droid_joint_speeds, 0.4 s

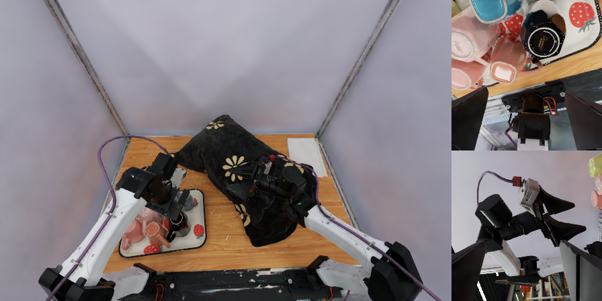R joints 32 71 45 26 -31 100, 267 -4 316, 45 89 -1, -17 8 -98, 81. L joints -24 76 82 -82 -5 0, 205 231 215, 23 -2 -97, -39 -92 -8, 85. Camera -66 33 891, 62 -3 -79, -4 -100 1

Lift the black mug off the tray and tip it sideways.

[0.00, 0.00, 0.00, 0.00, 0.00, 0.00, 0.05, -0.04, 0.22, -0.03, 0.04, 0.04, 0.11, 0.00]
